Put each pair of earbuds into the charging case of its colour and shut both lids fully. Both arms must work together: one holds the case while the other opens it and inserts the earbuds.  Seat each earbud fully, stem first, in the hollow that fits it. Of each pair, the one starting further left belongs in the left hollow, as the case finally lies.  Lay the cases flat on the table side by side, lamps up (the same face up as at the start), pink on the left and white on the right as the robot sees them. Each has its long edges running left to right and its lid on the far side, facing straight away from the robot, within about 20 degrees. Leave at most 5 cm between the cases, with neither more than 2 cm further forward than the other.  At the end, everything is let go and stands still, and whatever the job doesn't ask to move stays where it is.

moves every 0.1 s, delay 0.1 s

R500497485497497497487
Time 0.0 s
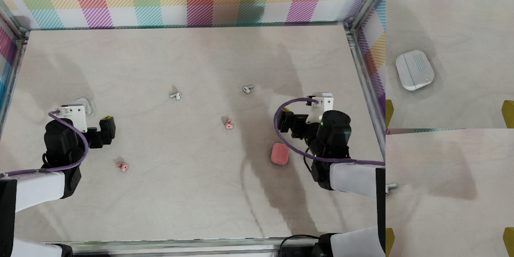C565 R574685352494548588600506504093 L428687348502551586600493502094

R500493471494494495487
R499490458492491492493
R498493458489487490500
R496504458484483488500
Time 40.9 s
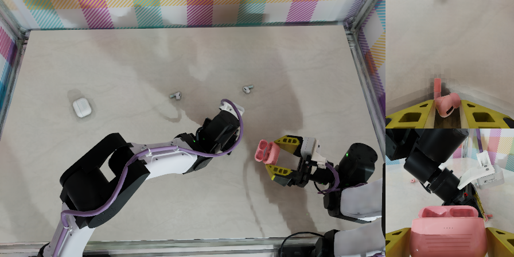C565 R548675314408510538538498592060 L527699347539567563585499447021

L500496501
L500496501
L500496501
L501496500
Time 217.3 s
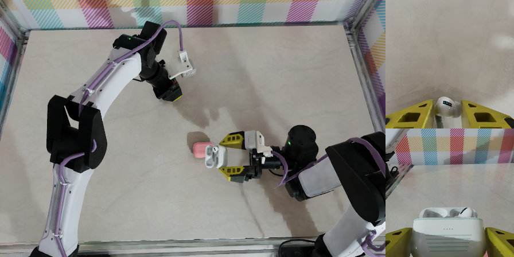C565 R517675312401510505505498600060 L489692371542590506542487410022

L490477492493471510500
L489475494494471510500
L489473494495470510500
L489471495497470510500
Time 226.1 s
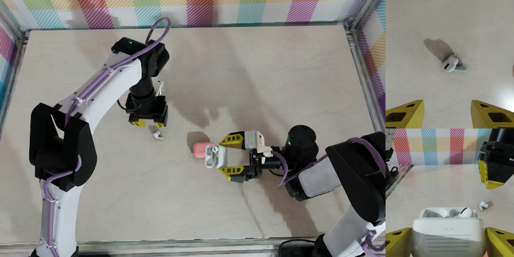C565 R517675313401510505505498600060 L472686341506598480599493492039

L500494498
L499500498
L498502498
L498502498
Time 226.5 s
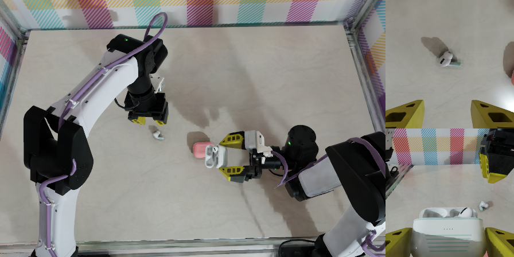C565 R517675313401510505505498600060 L473682341509598483599490490039

L498502499
L498502499
L499502499
L499502499
hold
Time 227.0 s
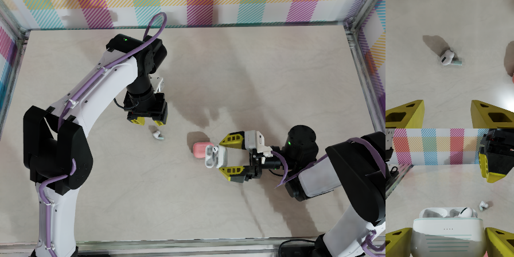C565 R517675313401510505505498600060 L473682341508598482599490490039

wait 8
L499502500499506496500
L499502500499513491500
L498503500500519487500
L499502501502522484500
L503499504505524482500
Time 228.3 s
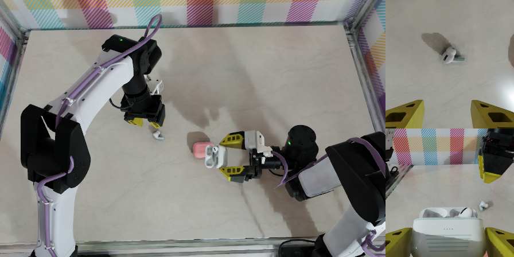C565 R517675313401510505505498600060 L471683340512597478597484482039

L506495507508525479500
L508491509511525478500
L508490509512525477500
L508490510513525477500
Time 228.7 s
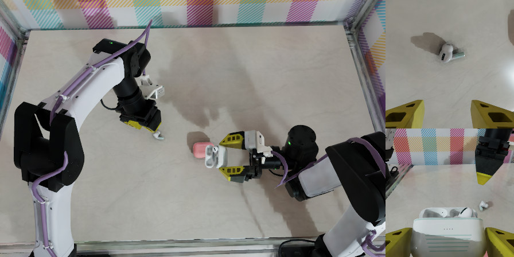C565 R517675313401510505505498600060 L469686339520594474589471465039

L508490510514524477500
L508491510515524477500
L508491509516524477500
L508490510518524477500
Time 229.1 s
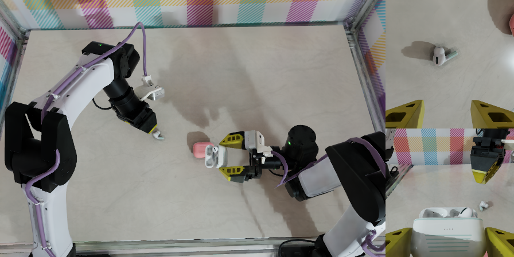C565 R517675313401510505505498600060 L469686339533591474571458444039

L508490510519523477500
L508490511520522477500
L508490511521522477500
L508491511522522477500
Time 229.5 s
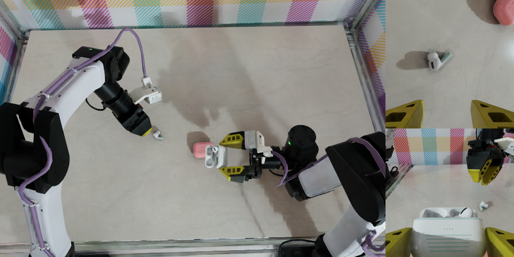C565 R517675313401510505505498600060 L468686338542587475553454429039

L508491511523521477500
L508491511524521478500
L508490511525520478500
L508491512526520478500
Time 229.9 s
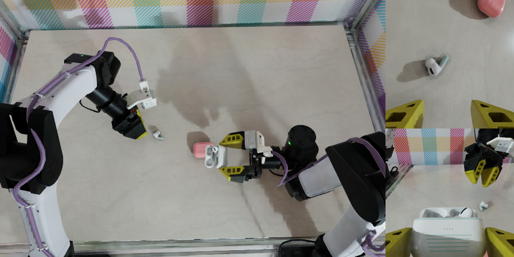C565 R517675313401510505505498600060 L467688338553582477532456416039

L508491511526519478500
L508494512526518479500
L508496511526517480500
L508494511523514483500
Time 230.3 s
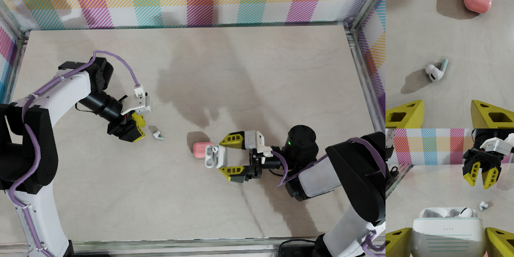C565 R517675313401510505505498600060 L467690338563575481508469405039

L508494511521511485500
L507494512519509486500
L507497510518509487500
L506497510518508487500
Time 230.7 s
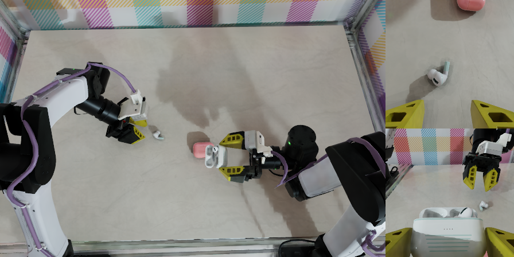C565 R517675313401510505505498600060 L467691339568572484497481402039

L506497509515507489500
L506495509511505491500
L506493509509503493500
L506493508507502494500
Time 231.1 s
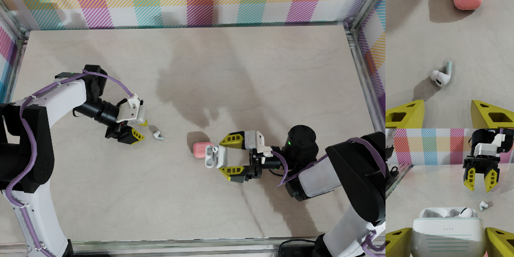C565 R517675313401510505505498600060 L467692339571569487490492401039

L506494507506501495500
L506494507505501495500
L505495505504501496500
L503496503503500497500
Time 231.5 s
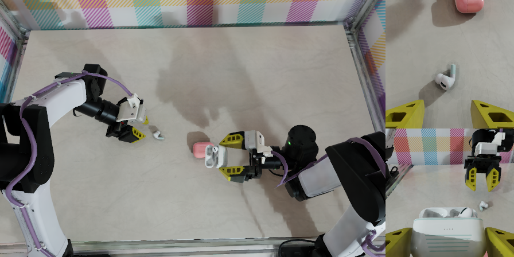C565 R517675313401510505505498600060 L468692340573567488488495401039

L502497502
L501498501
hold
hold
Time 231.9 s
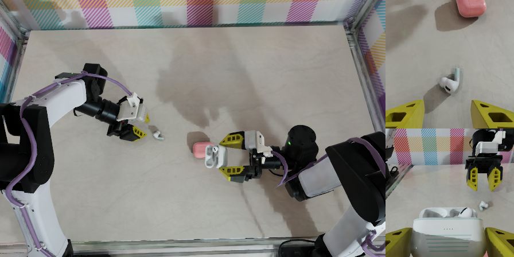C565 R517675313401510505505498600060 L468691341575566490488498401039

hold
hold
hold
hold
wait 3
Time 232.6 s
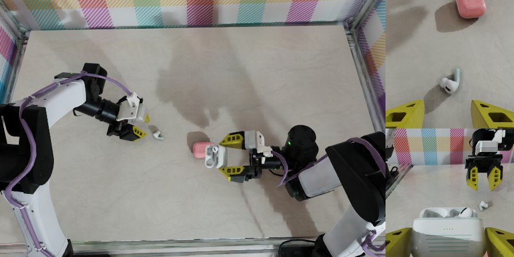C565 R517675313401510505505498600060 L468691341575566490488499401039

hold
L505507498499502500500
L510512497499503500500
L511514497499503500500
L512518497499503500500
L512521496498502501500
L511522496497501501500
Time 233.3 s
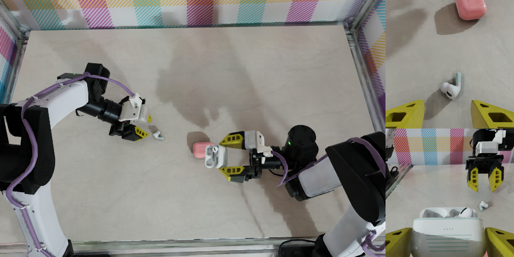C565 R517675313401510505505498600060 L470691341575566490486501401039

L509523497496501501500
L507522497496500501500
L507523497496500501500
L507525496495500501500
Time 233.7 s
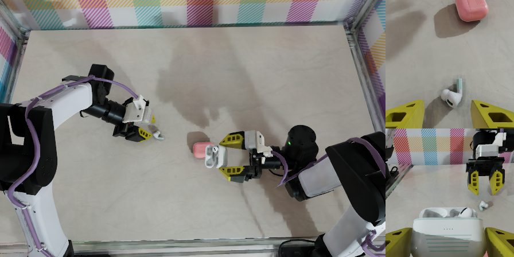C565 R517675313401510505505498600060 L472692341575566491486502401039

L508525496495500501500
L506524496495500501500
L505522496495500501500
L504520496495500501500
